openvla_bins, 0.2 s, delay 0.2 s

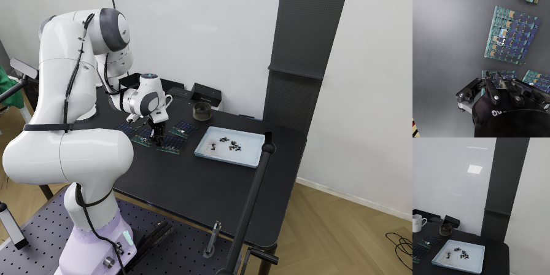R -220 22 1305, 1 78 63, 30 -60 74, 23. Camera 862, -1 -78 -63

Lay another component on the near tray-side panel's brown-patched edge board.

128 128 128 128 128 128 0
